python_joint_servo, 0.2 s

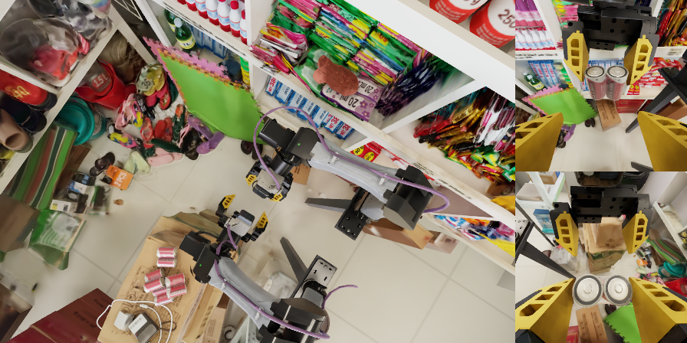R joints 1 97 71 -56 -53 -86, 320 -21 165, 7 80 -59, 100 -2 9, 67. L joints 6 107 71 -63 69 101, 326 43 150, 5 -93 -36, -100 -5 -3, 92. Camera 320 -3 962, 5 -7 -100, -83 -55 0
right.servo_j([0.022, 1.686, 1.234, -0.971, -0.927, -1.503])
right.gripper.move(0.067)
left.servo_j([0.113, 1.862, 1.239, -1.091, 1.196, 1.759])
left.gripper.move(0.092)

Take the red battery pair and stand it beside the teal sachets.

right.servo_j([-0.087, 1.606, 1.183, -1.036, -0.937, -1.526])
right.gripper.move(0.027)
left.servo_j([0.205, 1.824, 1.238, -1.138, 1.115, 1.736])
left.gripper.move(0.093)
